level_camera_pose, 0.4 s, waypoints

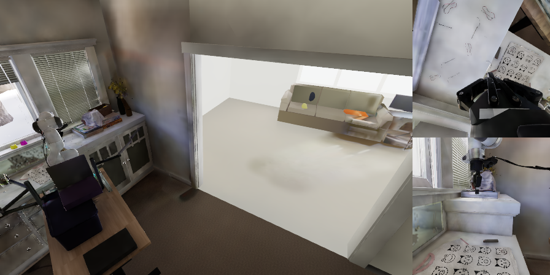R -1696 1209 1911, 2 100 -1, -11 -1 -99, 2. Camera 1477, 0 52 85, 100 0 0
R076802728502600499489499401002

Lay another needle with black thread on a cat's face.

R073832697500600500461500408000
